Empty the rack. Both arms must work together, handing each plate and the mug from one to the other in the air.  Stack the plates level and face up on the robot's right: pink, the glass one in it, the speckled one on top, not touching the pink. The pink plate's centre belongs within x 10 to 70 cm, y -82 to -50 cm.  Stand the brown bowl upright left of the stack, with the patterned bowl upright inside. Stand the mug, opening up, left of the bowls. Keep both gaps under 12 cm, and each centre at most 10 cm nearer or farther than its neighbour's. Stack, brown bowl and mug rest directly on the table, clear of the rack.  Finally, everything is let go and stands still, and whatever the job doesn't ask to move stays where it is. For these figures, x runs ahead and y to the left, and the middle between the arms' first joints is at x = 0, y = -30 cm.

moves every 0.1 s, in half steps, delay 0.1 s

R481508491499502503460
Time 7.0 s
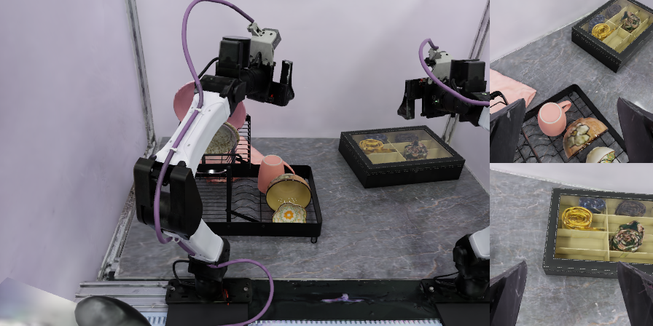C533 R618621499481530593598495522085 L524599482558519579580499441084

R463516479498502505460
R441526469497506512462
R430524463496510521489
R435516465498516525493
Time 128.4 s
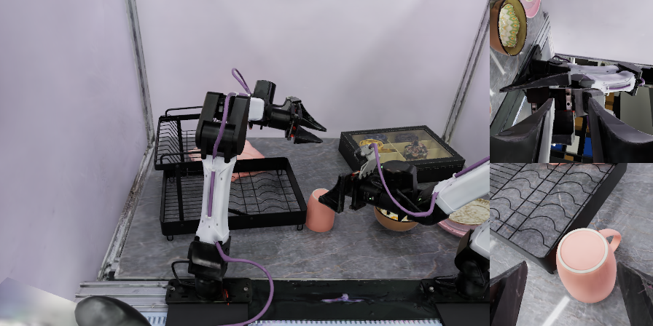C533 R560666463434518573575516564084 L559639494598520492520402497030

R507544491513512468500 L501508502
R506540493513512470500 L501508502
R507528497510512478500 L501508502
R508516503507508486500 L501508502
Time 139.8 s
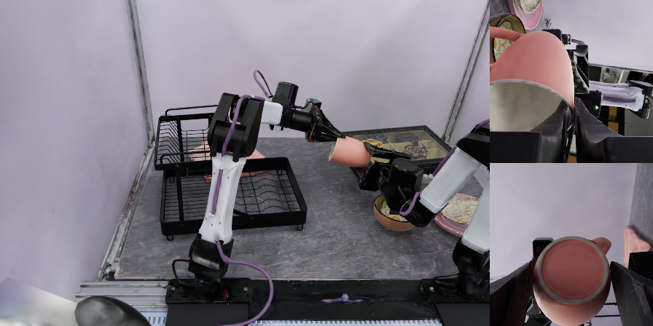C533 R589654491501500600484599500072 L574642496597522491522402495004

hold
hold
hold
hold
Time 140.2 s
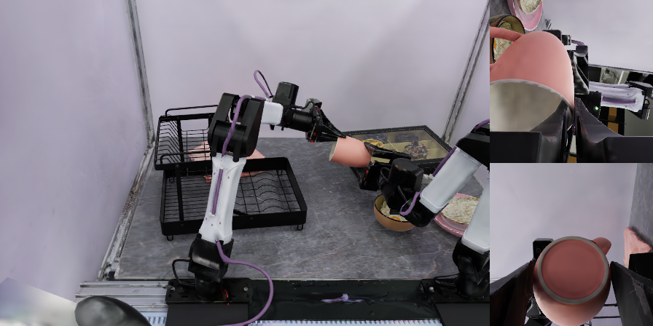C533 R589654491501500600484599501072 L574642496597522491522402496004

hold
R496500500
hold
R496500500
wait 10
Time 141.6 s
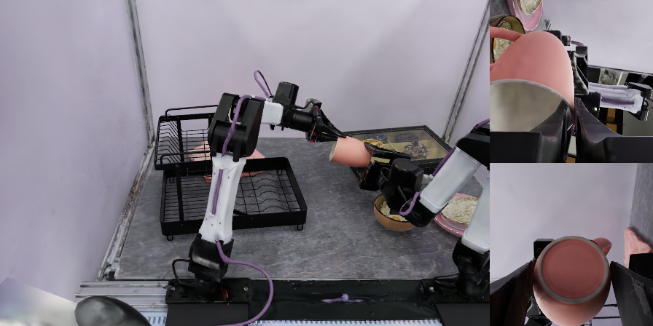C533 R589654491501500600484599501072 L574642496597522492522403497004

hold
hold
R497500499500498500514
R497500499500498500513
R497500499500498500513
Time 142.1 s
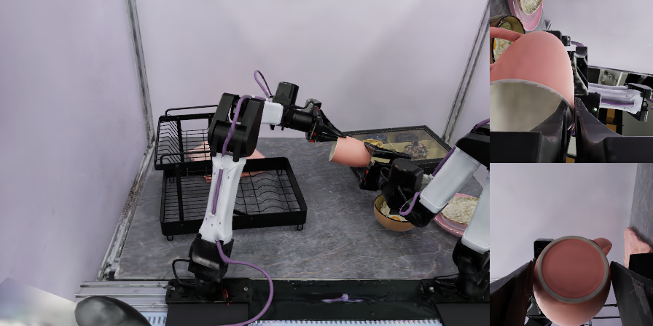C533 R589654491500499600484599501078 L574643496597523492523403499004

R504502500 L498494496509506496497
R507502501498504505500 L500492496511508495497
R507502501498504505500 L500492496511506495497
R507502501498504505500 L500492496511506495497
